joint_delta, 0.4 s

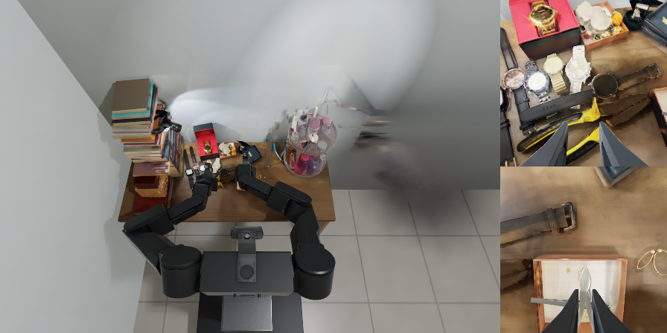R joints -52 1 71 -69 -46 -61 78, 512 19 47, 25 -1 -97, 0 -100 1, 11. L joints 40 -41 -66 108 53 51 -41, 489 187 101, 73 -11 -67, -15 -99 0, 26. Camera -125 -21 1335, 48 1 -88, 0 -100 -1

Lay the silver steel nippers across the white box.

R496502494494498508495489 L500500500500500500500501
